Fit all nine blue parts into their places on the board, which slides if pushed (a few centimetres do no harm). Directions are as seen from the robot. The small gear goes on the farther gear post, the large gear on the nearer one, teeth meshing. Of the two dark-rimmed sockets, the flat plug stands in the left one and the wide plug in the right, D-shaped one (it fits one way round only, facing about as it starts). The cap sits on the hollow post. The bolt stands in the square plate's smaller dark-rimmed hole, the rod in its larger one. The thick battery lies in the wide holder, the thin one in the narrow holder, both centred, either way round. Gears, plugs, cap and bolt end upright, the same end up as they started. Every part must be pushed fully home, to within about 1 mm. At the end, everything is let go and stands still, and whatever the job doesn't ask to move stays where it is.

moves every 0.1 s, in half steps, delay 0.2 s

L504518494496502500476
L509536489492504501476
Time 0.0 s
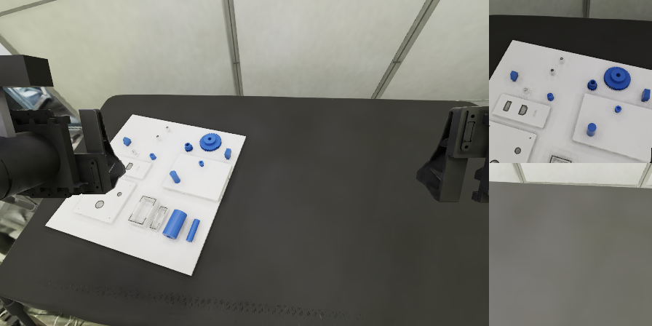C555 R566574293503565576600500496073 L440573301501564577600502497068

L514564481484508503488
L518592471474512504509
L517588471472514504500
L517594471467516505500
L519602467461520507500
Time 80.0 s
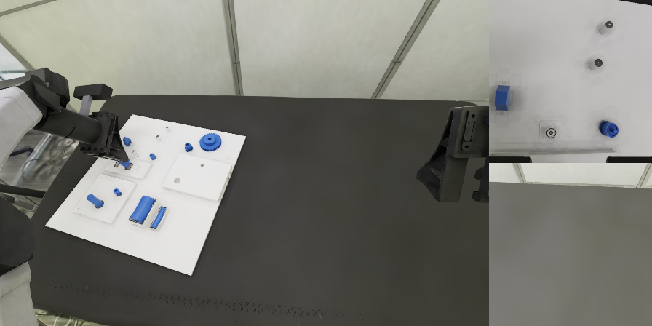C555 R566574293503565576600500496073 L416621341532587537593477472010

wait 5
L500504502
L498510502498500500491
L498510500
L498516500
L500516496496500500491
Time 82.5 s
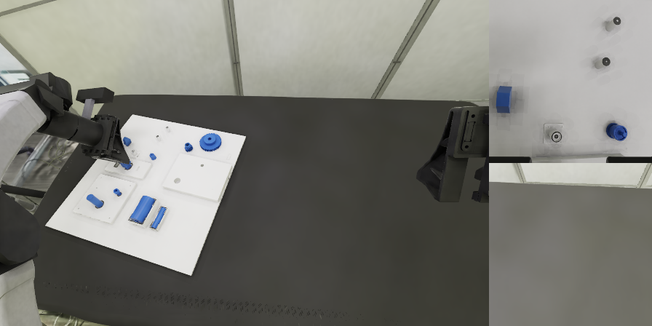C555 R566574293503565576600500496073 L415624341533587536593476472010

L500504496
L500504496
L500504496
L498504498
L494504501500500502491
L492506503
L491506507502500502491
L491506511
L489506513504500502491
L489506513
L489506511
L489506513
L489506511
L489506511
L491506511
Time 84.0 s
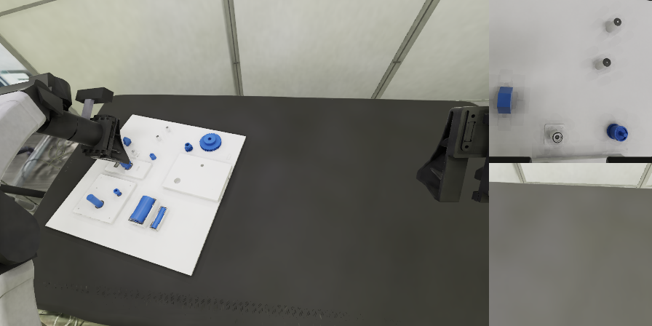C555 R566574293503565576600500496073 L415624342533587536593476472010

L491506509
L494502505
L493496507504498504491
L493496507
L493496507
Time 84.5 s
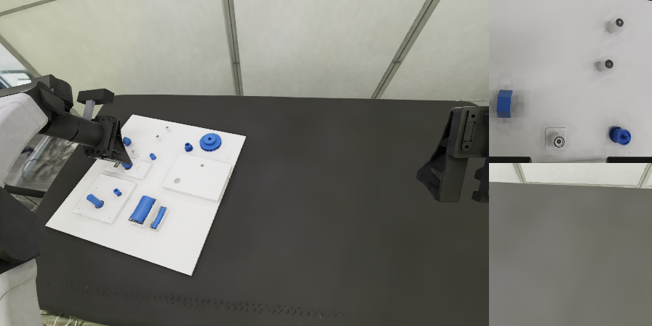C555 R566574293503565576600500496073 L415626342534587536593475472010

L493496507
L493496507
L493496507
L493496507
L494496505
L494496505
L494498505504500504491
L494502503505500506491
L492504501511500511491
L492504499515500517491
L492506499516498521491
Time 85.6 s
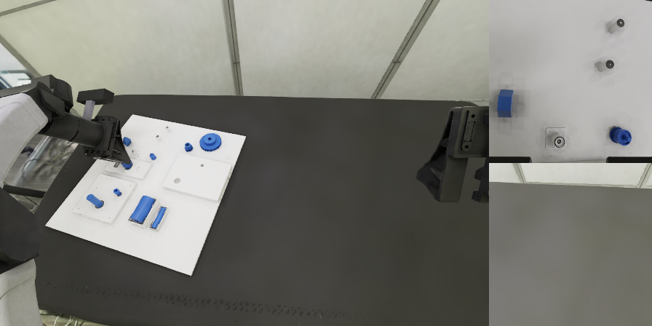C555 R566574293503565576600500496073 L415626342534586538593476472010

L492506497518498524491
L494506497518498522491
L494506496518498522491
L498504496514500519491
L501504494513500517491
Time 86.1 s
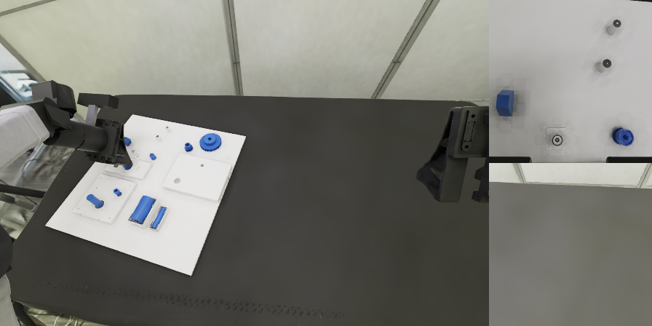C555 R566574293503565576600500496073 L416626342523584549595491470010

L505504492509500511491
L507504493505500506491
L511504493
L513504493
L513504493
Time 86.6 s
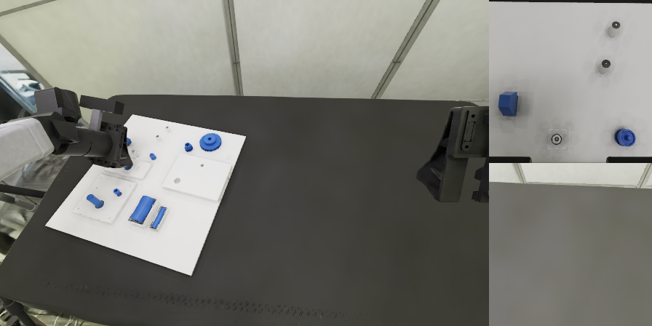C555 R566574293503565576600500496073 L416627341516582555596501471010

L513504491
L513504493
L513504493
L513504493
L513504493
